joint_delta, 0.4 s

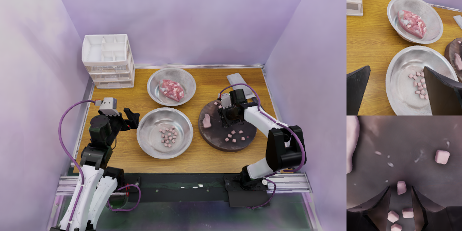R joints 9 87 52 -31 -6 -15, 301 -243 60, 37 17 -91, 43 -90 1, 32. L joints -11 30 36 -19 4 -17, 251 236 247, 94 -25 -25, -17 -94 30, 86. Camera -169 45 965, 50 -1 -87, -1 -100 0

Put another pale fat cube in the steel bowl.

R497509497507496495499
